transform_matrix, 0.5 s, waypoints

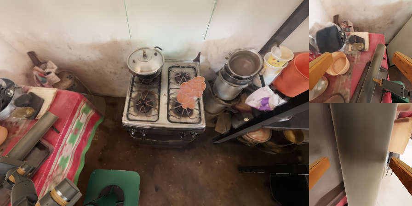R 295 387 88, 31 74 -60, 24 55 80, 72. L 337 496 465, 76 1 -65, 0 -100 -1, 72. Camera 312 -413 867, 43 4 -90, 5 -100 -2
right matrix: -0.920 0.243 0.306 0.295 0.391 0.554 0.735 0.387 0.009 0.796 -0.605 0.088; gripper: 0.072
left matrix: 0.653 0.003 0.757 0.337 -0.008 -1.000 0.011 0.496 0.757 -0.013 -0.653 0.465; gripper: 0.072

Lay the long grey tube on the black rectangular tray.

right matrix: -0.922 0.240 0.303 0.287 0.387 0.556 0.736 0.367 0.007 0.796 -0.606 0.110
left matrix: 0.653 0.003 0.758 0.337 -0.008 -1.000 0.010 0.496 0.758 -0.013 -0.653 0.465
